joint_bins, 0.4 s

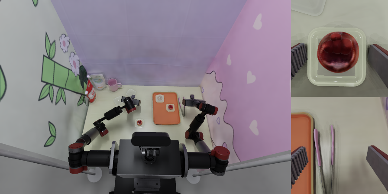R joints 139 -97 -79 -112 -13 124 -15, 470 -327 117, 57 -2 -82, -4 -100 0, 70. L joints -128 -97 148 -95 -10 104 -50, 499 121 17, 40 -8 -91, -21 -98 -1, 70. Camera -119 31 1220, 49 -1 -87, 1 -100 2

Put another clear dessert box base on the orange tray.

128 128 128 128 128 128 128 255 128 128 128 128 127 128 130 208
